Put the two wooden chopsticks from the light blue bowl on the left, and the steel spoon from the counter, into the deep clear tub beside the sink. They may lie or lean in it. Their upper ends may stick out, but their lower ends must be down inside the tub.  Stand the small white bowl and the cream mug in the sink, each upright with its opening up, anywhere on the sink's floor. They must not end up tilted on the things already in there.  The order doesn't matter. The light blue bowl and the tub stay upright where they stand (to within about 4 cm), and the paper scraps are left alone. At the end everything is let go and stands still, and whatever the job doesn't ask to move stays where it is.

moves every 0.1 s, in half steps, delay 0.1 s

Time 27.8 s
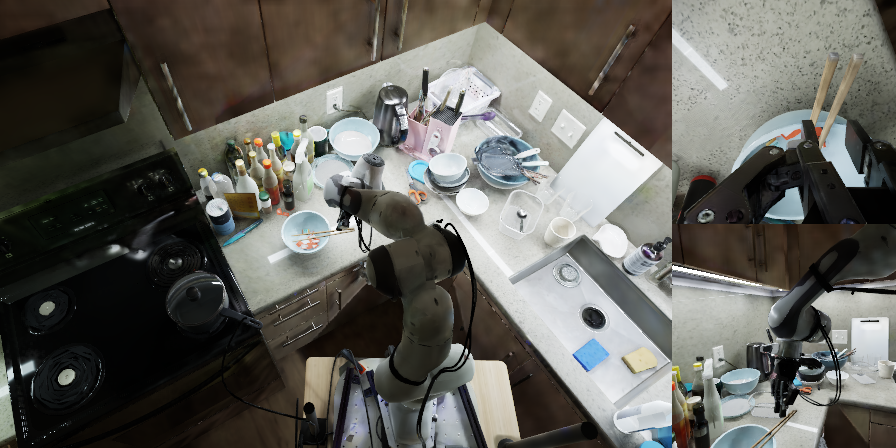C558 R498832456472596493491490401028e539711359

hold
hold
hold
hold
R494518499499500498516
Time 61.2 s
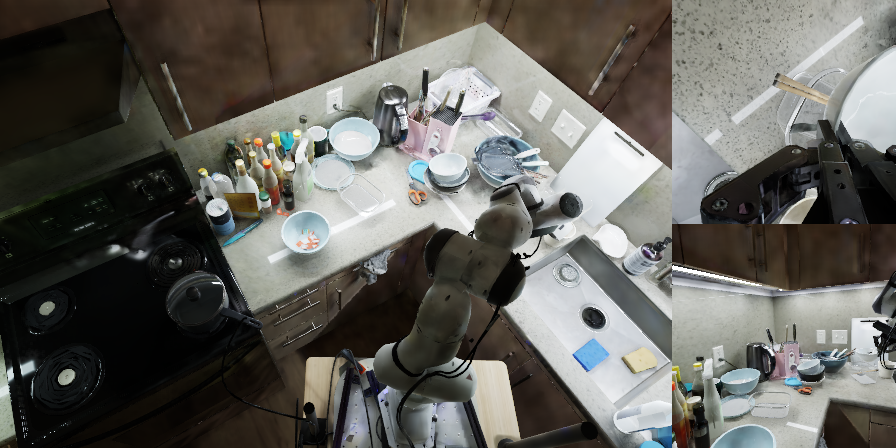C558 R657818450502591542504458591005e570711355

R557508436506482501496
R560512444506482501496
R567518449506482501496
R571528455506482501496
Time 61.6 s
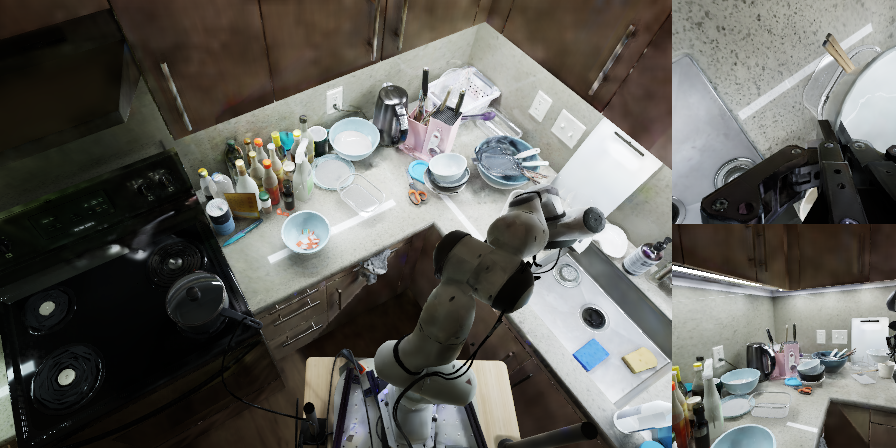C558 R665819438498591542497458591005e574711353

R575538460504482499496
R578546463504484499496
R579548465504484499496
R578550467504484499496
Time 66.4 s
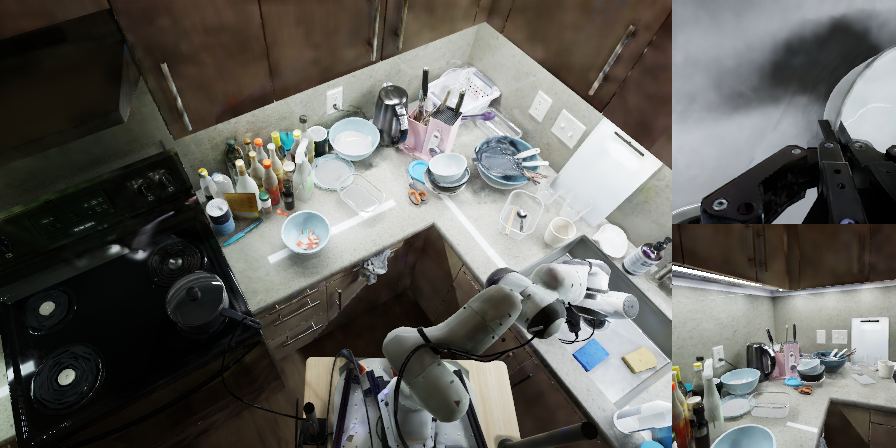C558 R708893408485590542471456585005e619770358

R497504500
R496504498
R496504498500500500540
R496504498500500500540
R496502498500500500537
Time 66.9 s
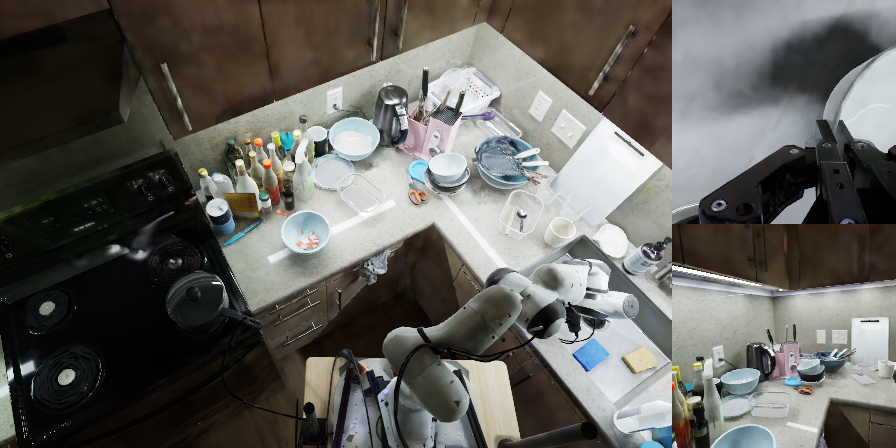C558 R708893408485590542471456585012e619770358

R498500497500500500528
R499496498500500500519
R499494498500500500510
R499494498
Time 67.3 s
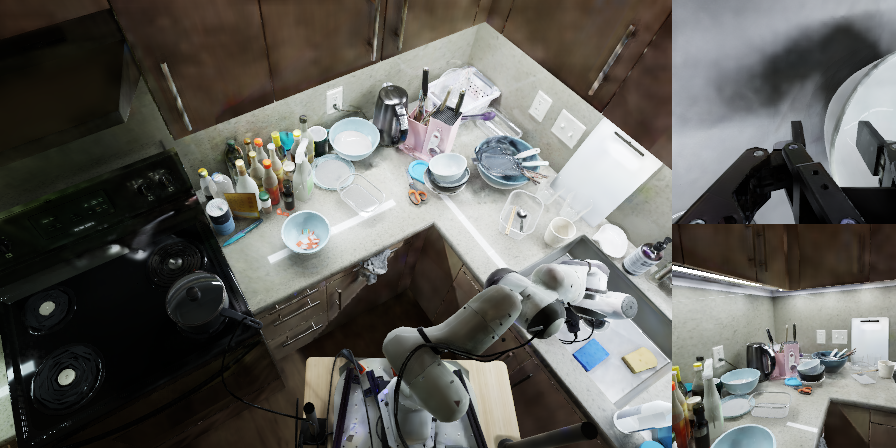C558 R707894408485590542471456585044e619770358

R499494498
R499494498
R499494498
R499494498
R499494498
R499496498
R498496497
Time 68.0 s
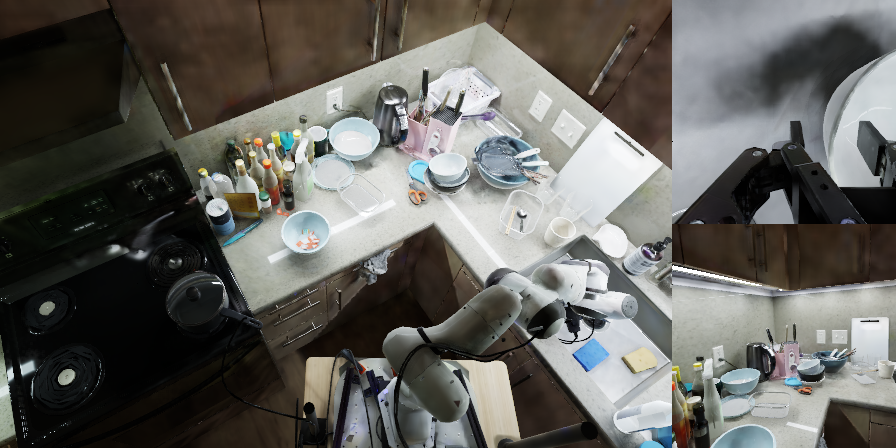C558 R708894408486590542471456585045e619770358

R497468500
R497440502
R495414509497500500500
R487400513494498499500
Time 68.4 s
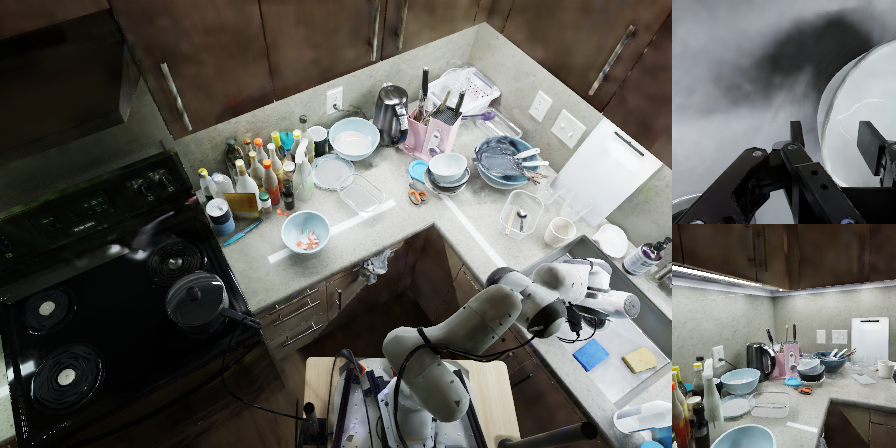C558 R709890409487590542470456585045e618767358

R478398517490498497500
R469400519485498497500
R465406520481498495500
R466410521477500493500
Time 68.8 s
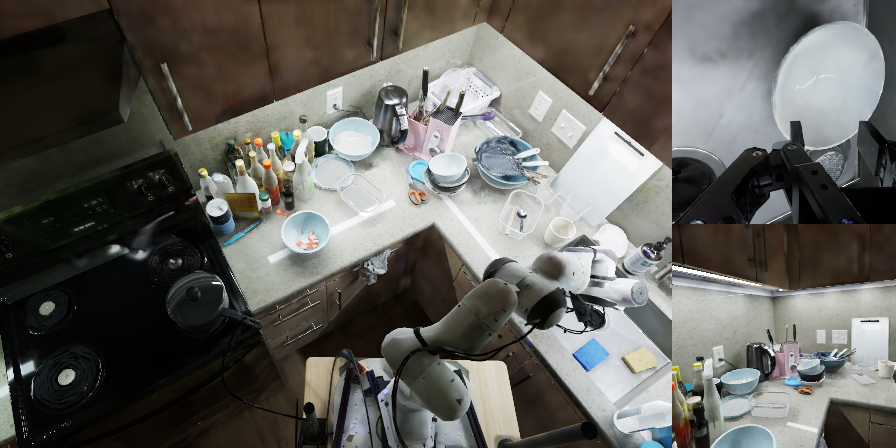C558 R709874413490591541467458585045e614757361

R470412520475502491500
R475414520474502490500
R479414521476502488500
R484416525476502488500
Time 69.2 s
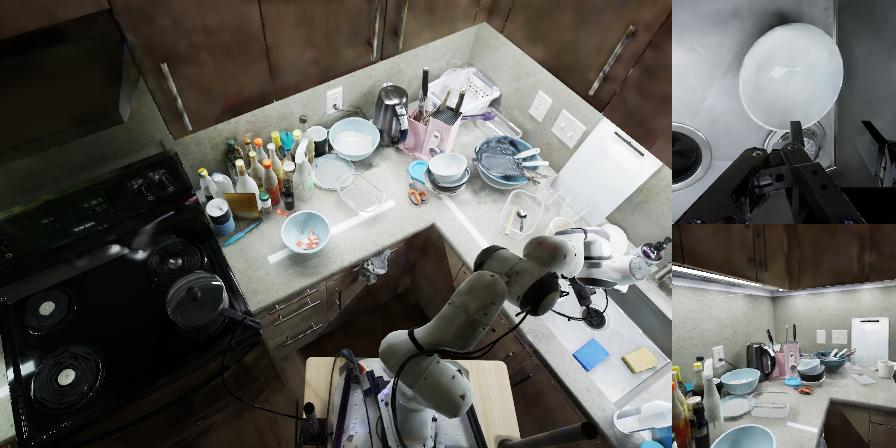C558 R706860418494594533464467587045e606747365

R489418531477504487500
R494420535476504485500
R501426544476504485500
R509430551477502487500
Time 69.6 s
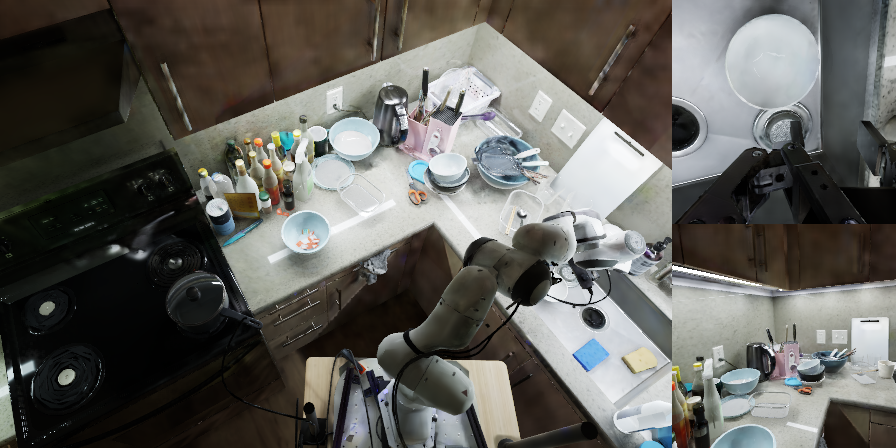C558 R705847424501597525461477589045e599741368

R520438563480502487500
R528446569481502489500
R529464571481502492500
R530486568482504493500
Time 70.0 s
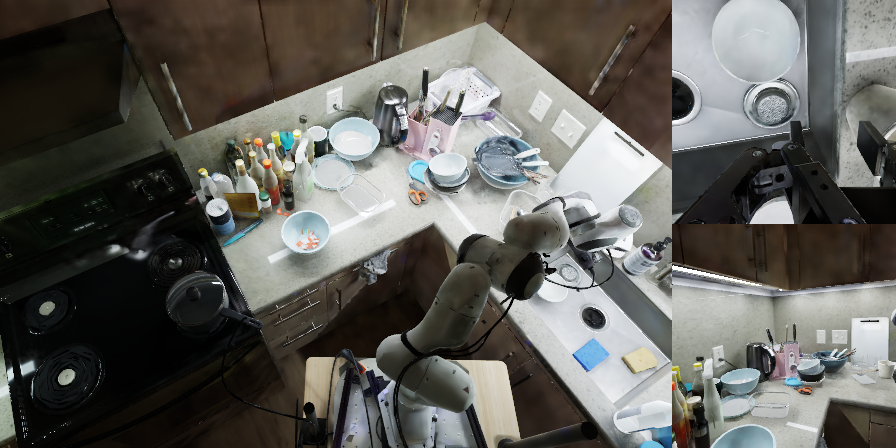C558 R706836433507598520460484590045e596741371

R529504564482504493500
R524516545484502495500
R521522537486502495500
R519522531488502497500
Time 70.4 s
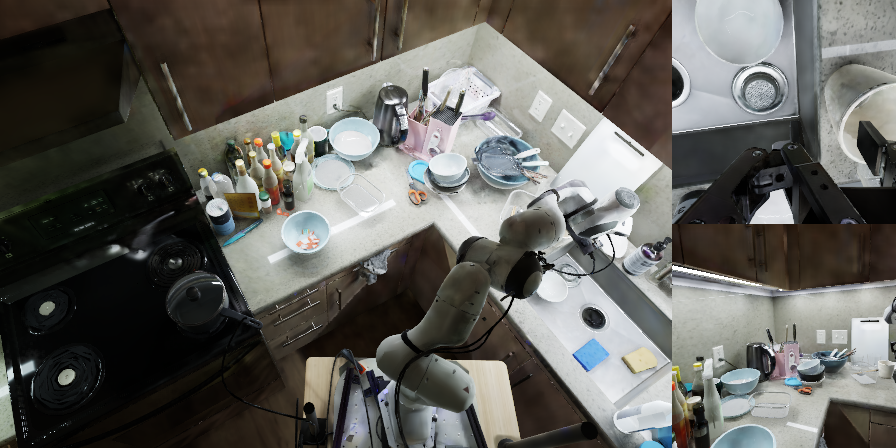C558 R707833442509598517459488591045e597746373

R518518529489504499500
R515516526490504500500
R514516525492504499500
R513518523492504499500
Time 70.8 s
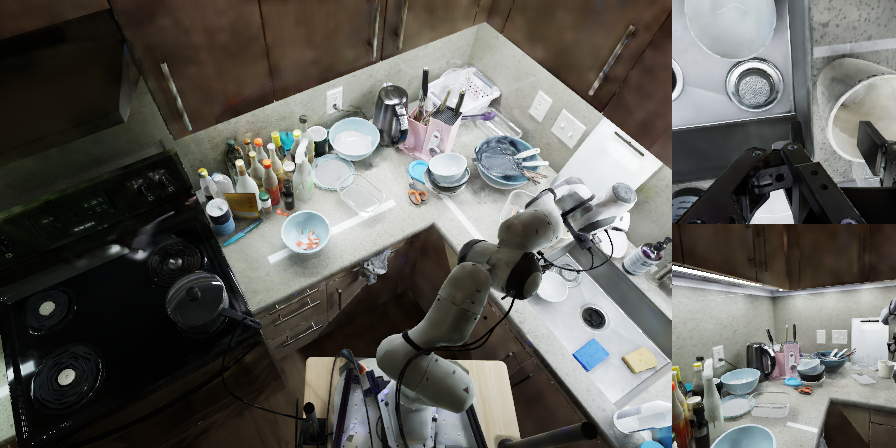C558 R708835446509598516460489591045e599751374

R511518521492502499500
R510518523492502499500
R508516517492502499500
R507516512492504499500
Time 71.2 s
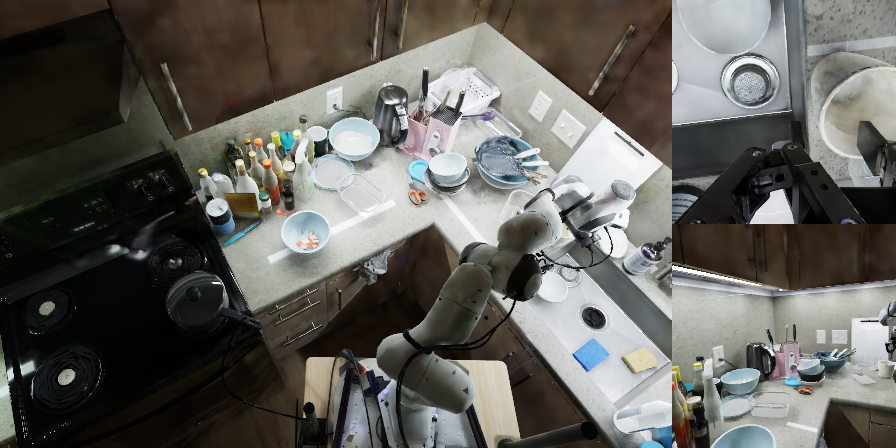C558 R709835448510598516459490591045e601755374

R505514506492504499500
R505512504493504500500
R504512502493504500500
R504512502493504500500
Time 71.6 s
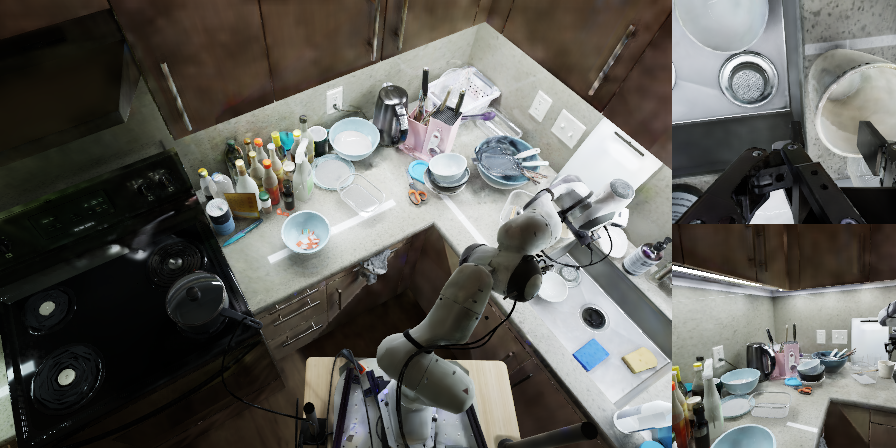C558 R709836449510598515460490591045e602757374

R505508506494502499500
R503498513
R502490516
R499484516
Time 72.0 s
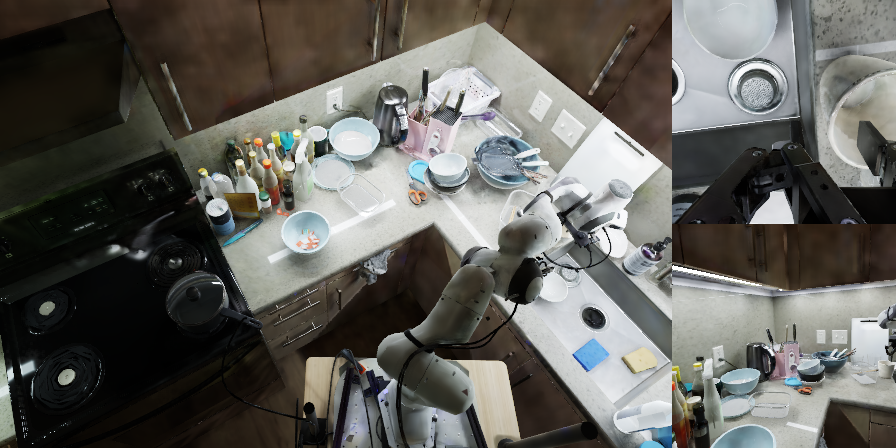C558 R710839448509599511461493592045e603760374

R500486510
R500492503
hold
R499502496
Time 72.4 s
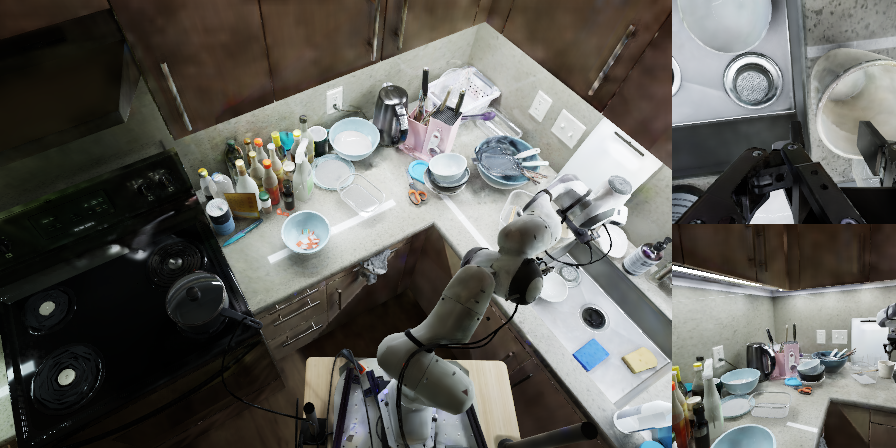C558 R710837450510599512461493592045e604760374

R498504497
R497502500
R497502500
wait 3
R498516497
R496530498
R496538498
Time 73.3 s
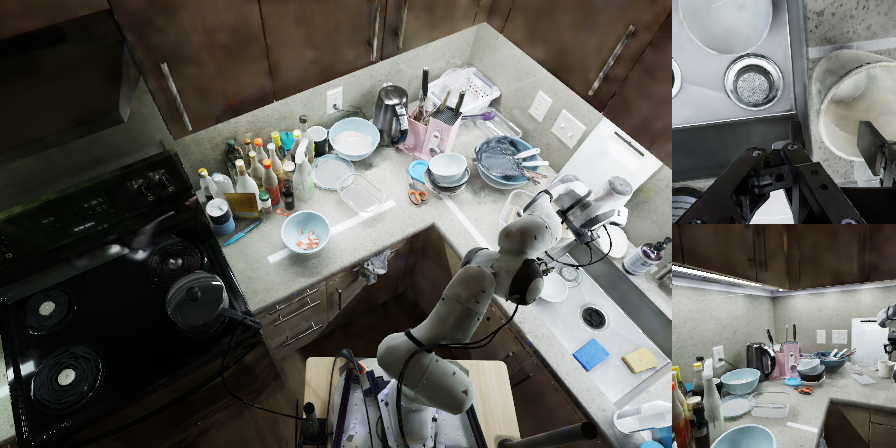C558 R710838449509599512461493592045e604761374

R501530502
R504526505
R505520506
R505518506
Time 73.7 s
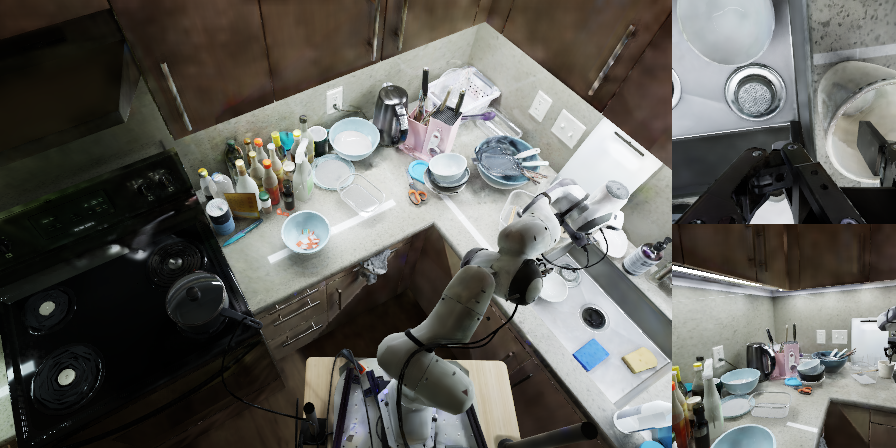C558 R709843448508599511462493592045e604762374

R505520506
R505520506
R505520506504498495500
R505516506504498495500
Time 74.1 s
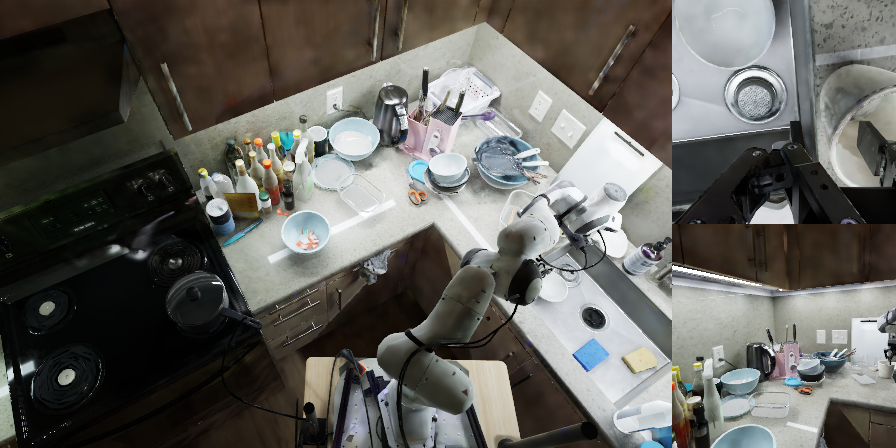C558 R709845448508599510462493592045e604763374

R505510506
R503504508
R503502508
R505500506
